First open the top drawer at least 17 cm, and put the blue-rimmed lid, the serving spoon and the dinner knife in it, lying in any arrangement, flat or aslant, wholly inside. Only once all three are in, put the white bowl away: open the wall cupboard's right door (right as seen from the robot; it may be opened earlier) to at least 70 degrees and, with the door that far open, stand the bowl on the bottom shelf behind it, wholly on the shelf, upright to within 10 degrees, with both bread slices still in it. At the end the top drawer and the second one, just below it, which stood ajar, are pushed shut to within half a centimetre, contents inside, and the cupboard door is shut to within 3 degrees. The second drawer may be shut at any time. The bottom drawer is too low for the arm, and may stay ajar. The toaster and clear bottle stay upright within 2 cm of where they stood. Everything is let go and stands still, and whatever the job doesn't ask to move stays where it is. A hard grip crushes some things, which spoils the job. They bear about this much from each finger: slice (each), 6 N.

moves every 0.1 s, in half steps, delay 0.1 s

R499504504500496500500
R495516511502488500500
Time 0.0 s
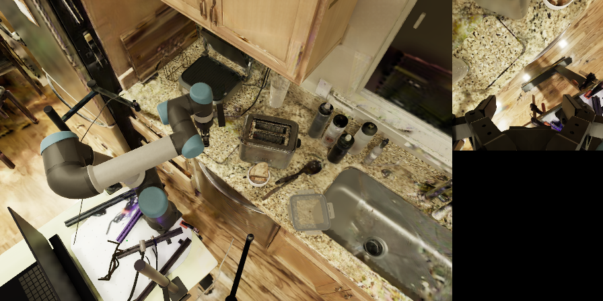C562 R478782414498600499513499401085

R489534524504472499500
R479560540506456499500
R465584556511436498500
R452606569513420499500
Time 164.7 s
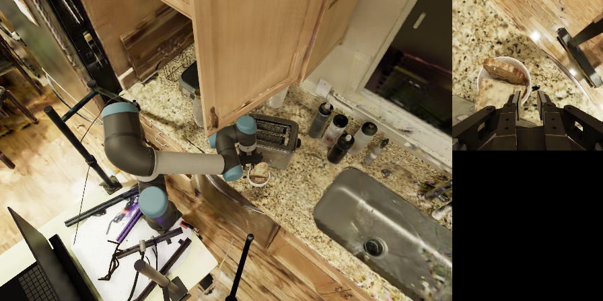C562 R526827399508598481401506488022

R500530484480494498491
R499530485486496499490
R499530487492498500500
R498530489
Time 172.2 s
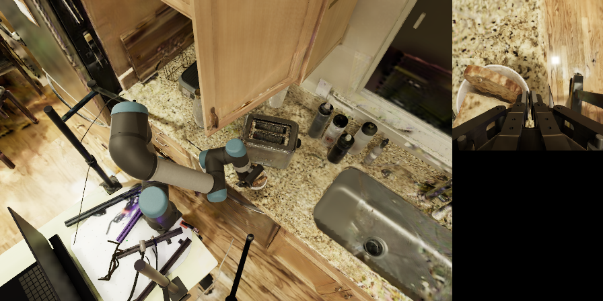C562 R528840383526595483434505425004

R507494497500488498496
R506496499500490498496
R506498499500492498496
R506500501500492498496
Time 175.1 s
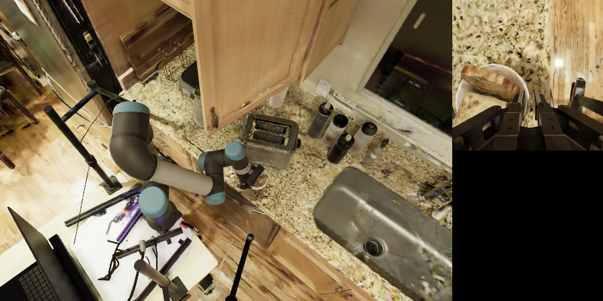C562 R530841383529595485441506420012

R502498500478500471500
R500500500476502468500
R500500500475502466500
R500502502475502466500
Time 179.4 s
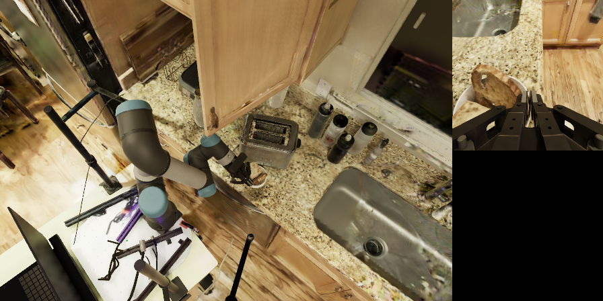C562 R528830381562567459441505419004

R502494498
hold
hold
hold
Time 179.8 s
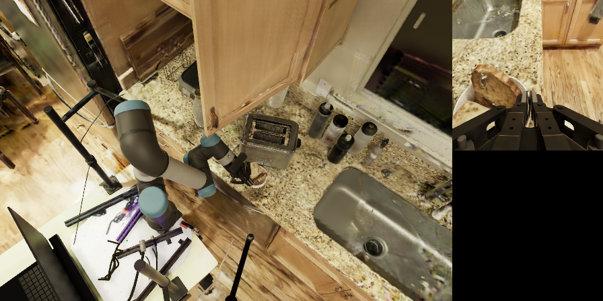C562 R528829381562567459441505419004

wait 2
R497500503
R485494513502500502496
R464486525
R438476538503500505496
R412466548
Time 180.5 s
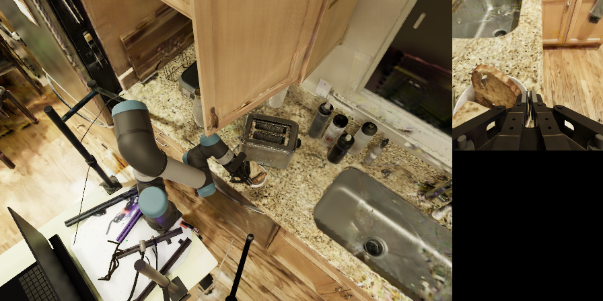C562 R527828382562567459441506419004

R386458553503502505496
R364452552
R349450544
R339450534
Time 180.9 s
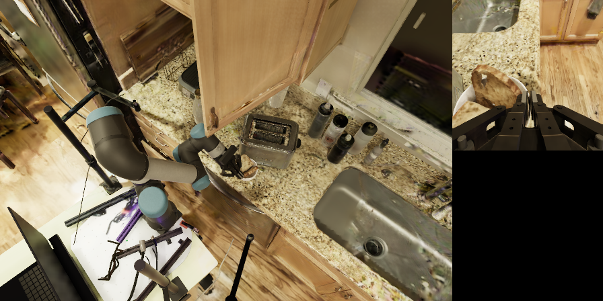C562 R515823388561569460440506420004

R336452521
R339456505496500499496
R352462494497498497496
R368468485495498497496
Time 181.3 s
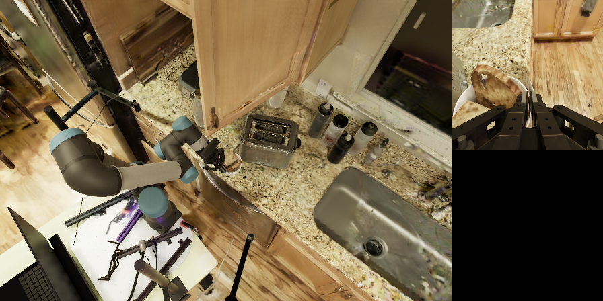C562 R496817392560569460440506420004

R391476482495498495496
R420484482
R448492486
R469496491
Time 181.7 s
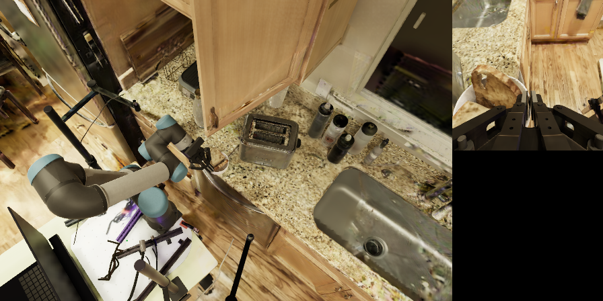C562 R483813390562567459441506420004

R483500494
R491502496
R495504497
R497504497
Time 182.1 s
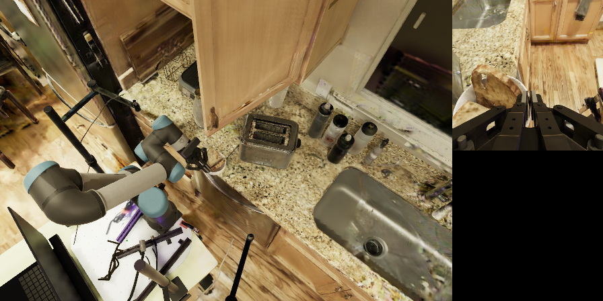C562 R480813390562567459441506420004

R497504497
R498502498
hold
hold
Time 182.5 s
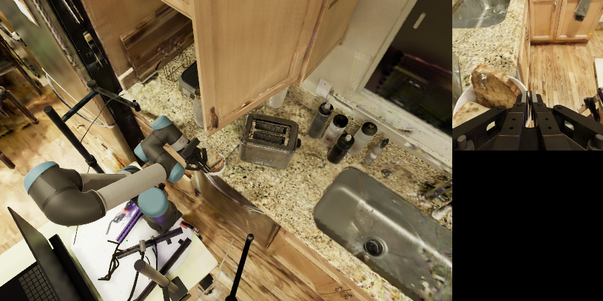C562 R480813389562567459441505420004

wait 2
R503494505500498500496
R512480521502494502496
R525458546503488505496
R538428578505480507496
R554398610504472509496
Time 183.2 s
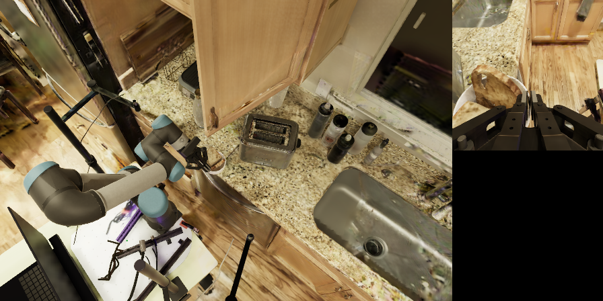C562 R481811391562567460443505418004

R563366641506462511496
R572338667506454511496
R573312688506446511496
R557348652504456509496
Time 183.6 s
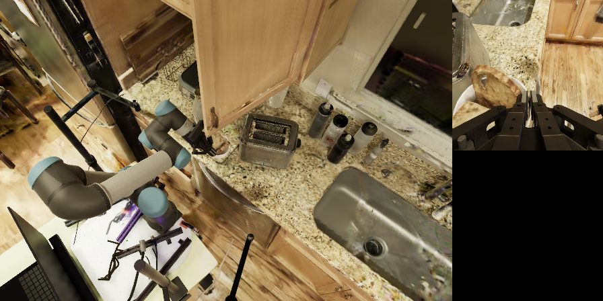C562 R488797406564571470455504411004

R554332662505450507496
R550316673505446505496
R539350640503456503496
R537326656503450503496
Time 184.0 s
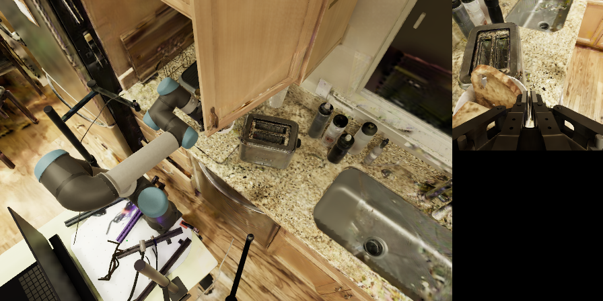C562 R495777426566573485474505404004

R533308665504444501496
R524344634504454501496
R519322646502448498496
R512310650503444495496
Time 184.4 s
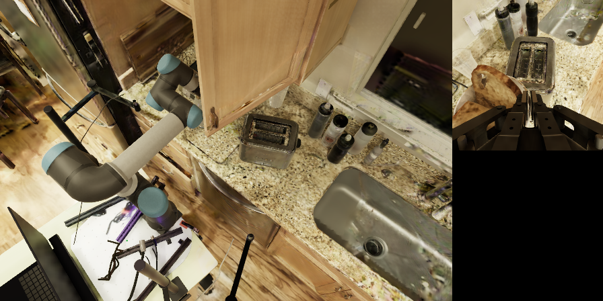C562 R499756444567574500494506400004

R506292659504438493496
R503334628504450493496
R496332622502450490496
R489338614502450490496
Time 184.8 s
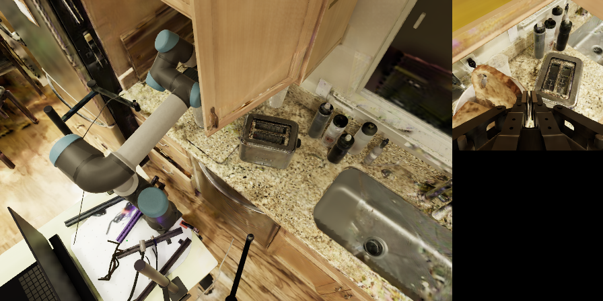C562 R500734461567572517517507402004

R486340610503452488496
R482350600503454488496
R483372584503460488496
R486404562502470490496
